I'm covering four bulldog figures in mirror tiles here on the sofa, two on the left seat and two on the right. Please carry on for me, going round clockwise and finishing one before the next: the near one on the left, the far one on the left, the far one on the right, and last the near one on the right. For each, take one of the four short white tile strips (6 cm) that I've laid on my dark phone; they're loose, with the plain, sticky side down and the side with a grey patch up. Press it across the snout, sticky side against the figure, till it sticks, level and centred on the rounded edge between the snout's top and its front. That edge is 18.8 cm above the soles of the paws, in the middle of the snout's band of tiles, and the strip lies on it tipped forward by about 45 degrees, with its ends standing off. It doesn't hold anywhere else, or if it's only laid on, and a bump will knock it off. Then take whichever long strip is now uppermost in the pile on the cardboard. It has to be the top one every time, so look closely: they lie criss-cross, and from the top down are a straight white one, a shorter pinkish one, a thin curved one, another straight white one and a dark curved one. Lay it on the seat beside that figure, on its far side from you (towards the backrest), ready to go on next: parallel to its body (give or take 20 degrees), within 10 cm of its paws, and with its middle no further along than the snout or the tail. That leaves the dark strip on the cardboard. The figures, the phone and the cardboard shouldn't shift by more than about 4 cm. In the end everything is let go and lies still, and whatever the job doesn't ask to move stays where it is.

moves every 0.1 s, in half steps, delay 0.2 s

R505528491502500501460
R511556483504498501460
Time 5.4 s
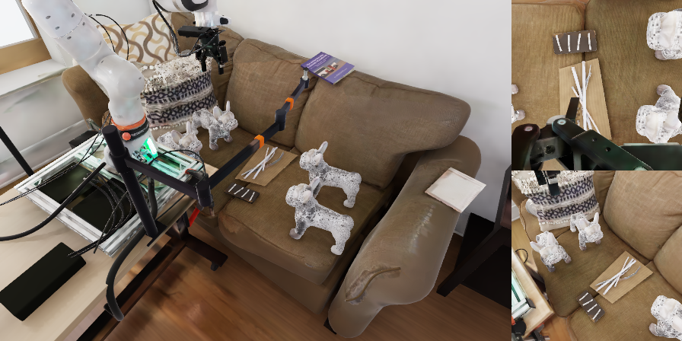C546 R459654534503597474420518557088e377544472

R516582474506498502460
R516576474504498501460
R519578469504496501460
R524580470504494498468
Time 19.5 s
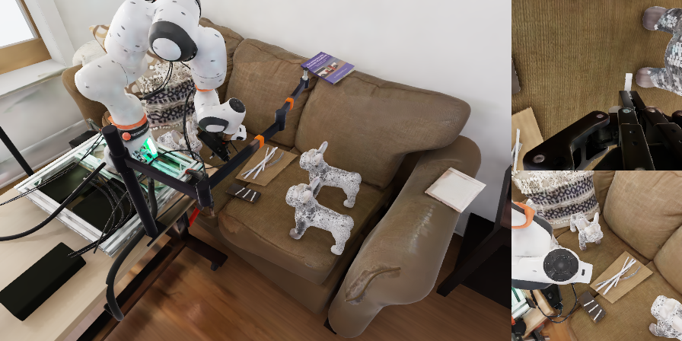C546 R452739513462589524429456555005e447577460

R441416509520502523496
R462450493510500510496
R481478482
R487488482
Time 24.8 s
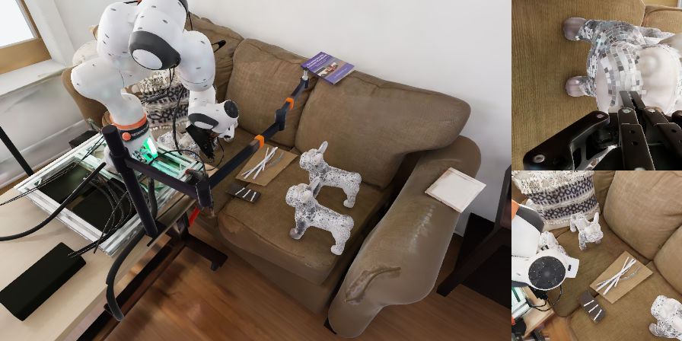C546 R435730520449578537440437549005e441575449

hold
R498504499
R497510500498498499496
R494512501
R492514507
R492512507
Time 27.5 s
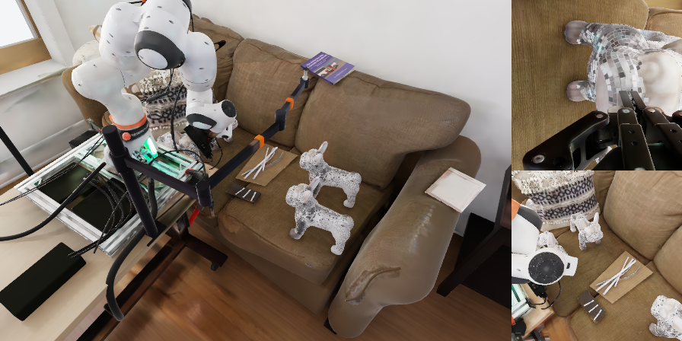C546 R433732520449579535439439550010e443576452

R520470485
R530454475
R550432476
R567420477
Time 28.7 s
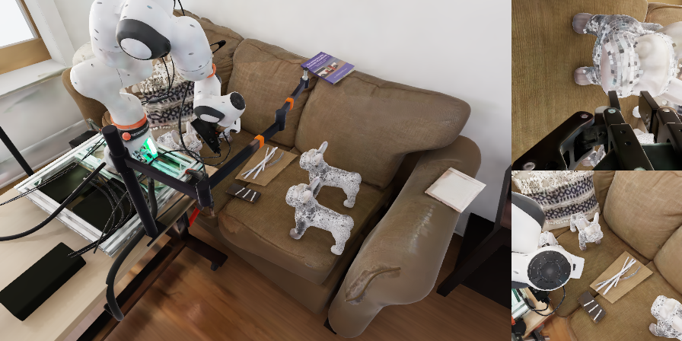C546 R442722517450579535439439551025e435569450

R505494497
R504498498
R500500500
hold
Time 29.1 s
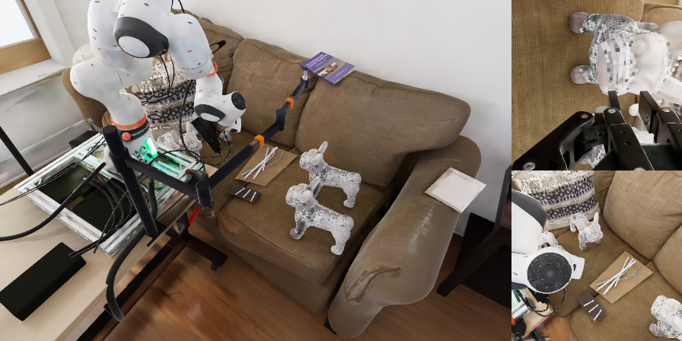C546 R443721517450579536439438550025e434568450

hold
R523518506496498492500
R550534512490498484500
R568548514486498479500
R579560517482496475500
R583566518480496474500
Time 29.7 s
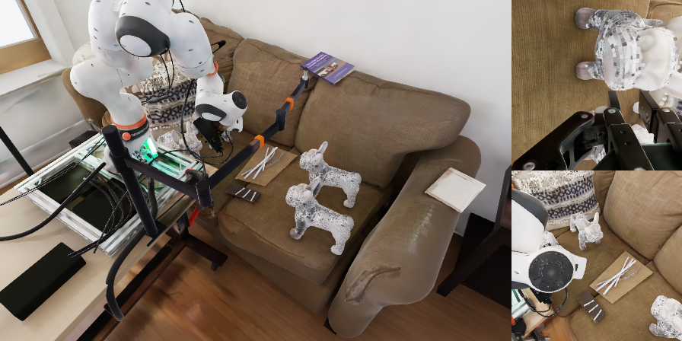C546 R446722517453581535437441550025e435568452

R580566518480498474500
R580570518481500472500
R580574518481500472500
R576574517483500473500
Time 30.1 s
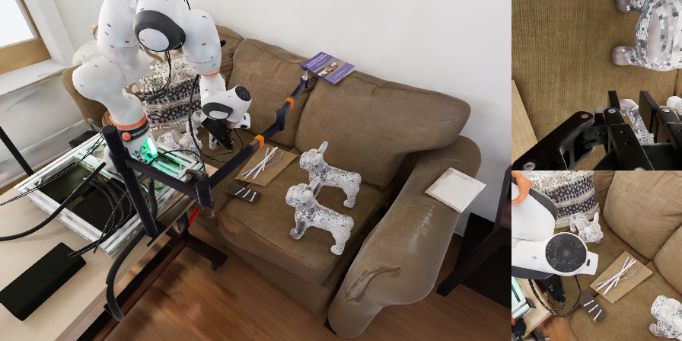C546 R458728519463589526429455553025e441569462

R576574520484500475500
R575576519484500475500
R570574518483500476500
R550562512488500483500
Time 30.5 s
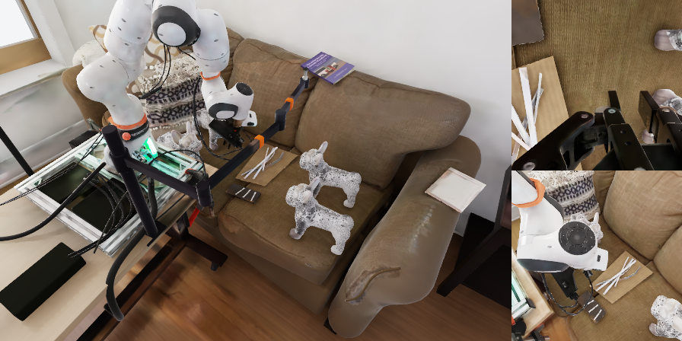C546 R471735521476595518423470556025e447572473

R540558511488500486500
R536554506490500487500
R533552501492500488500
R526550503493500489500
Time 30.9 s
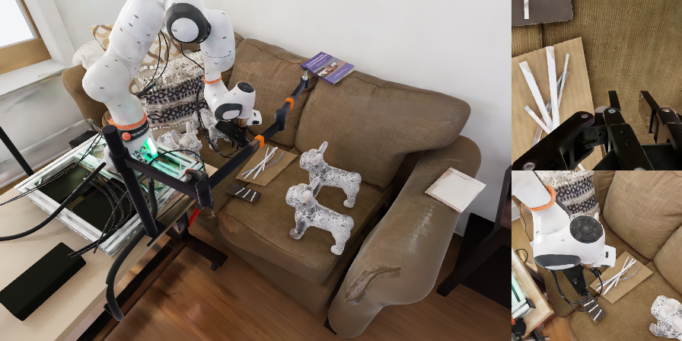C546 R479741524485598511420481557025e451576484

R519546502495500491500
R514544501495502491500
R511542499495502493500
R511542499495500493500
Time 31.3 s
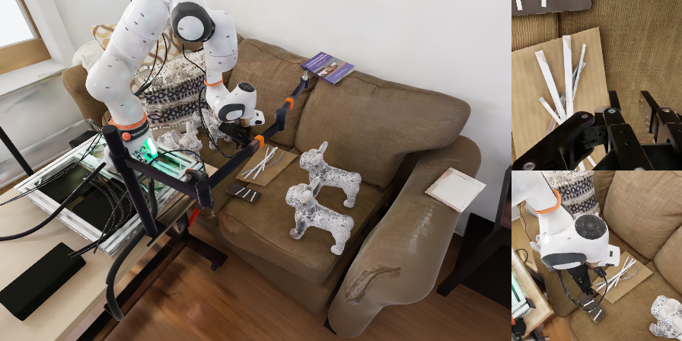C546 R485744524491599508419488557025e453579491

R511540499495500493500
R508540499495500493500
R501536498
R495534496
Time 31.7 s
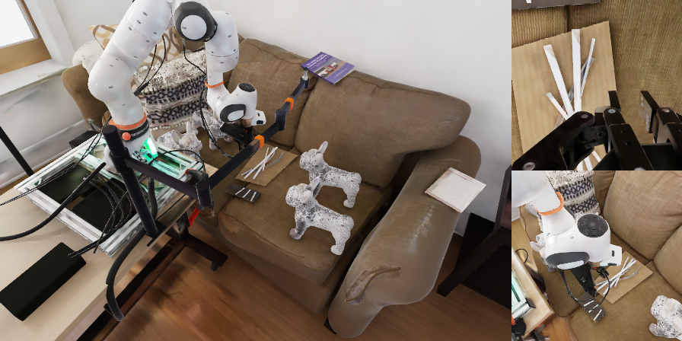C546 R487746525493600506419491557025e453580494

R492530494
R493530492
R492528494
R492528494
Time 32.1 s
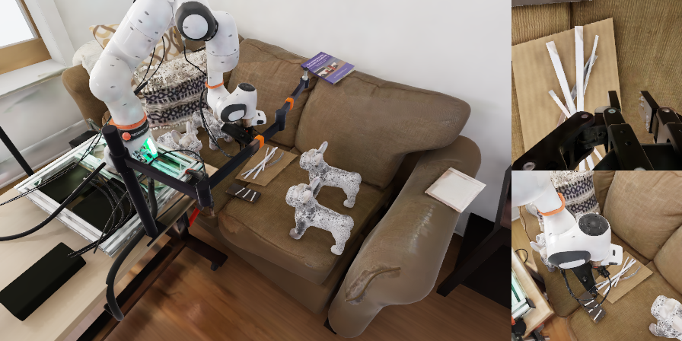C546 R488746525494600505418492557025e454581496

R491526495
R494520498
R497510500
hold
